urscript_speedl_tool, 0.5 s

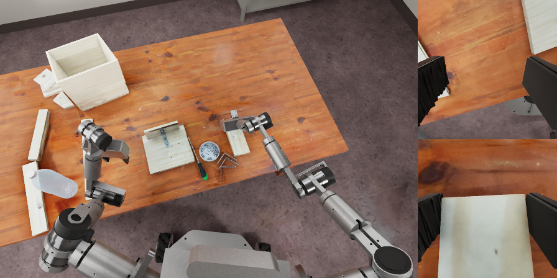R 124 1120 559, -12 85 51, 97 0 23, 71. L -366 1015 329, 0 100 -1, 100 0 -9, 72. Camera 1172, 1 92 38, 100 -1 0

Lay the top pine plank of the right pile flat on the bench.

speedl(in_tool([0.004, 0.094, -0.055, -0.07, -0.01, 0.09]), a=5) # right
rq_move(152) # right
speedl(in_tool([0.000, 0.000, 0.000, 0.00, 0.00, 0.00]), a=5) # left
rq_move(1) # left
